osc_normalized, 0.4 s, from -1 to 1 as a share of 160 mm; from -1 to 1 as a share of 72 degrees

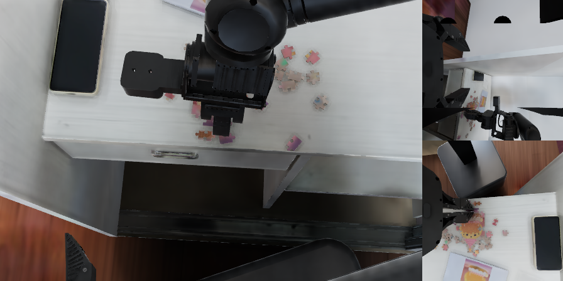R 366 -54 15, 1 0 -100, 91 -41 1, 5. L 267 234 157, 95 -15 -26, -16 -99 -2, 108. Camera 149 33 797, 24 -7 -97, -30 -95 0

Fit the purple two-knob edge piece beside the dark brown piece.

[0.056, 0.071, 0.109, -0.001, 0.000, -0.001, 0.60, 0.000, 0.000, 0.000, 0.000, 0.000, 0.000, -1.00]
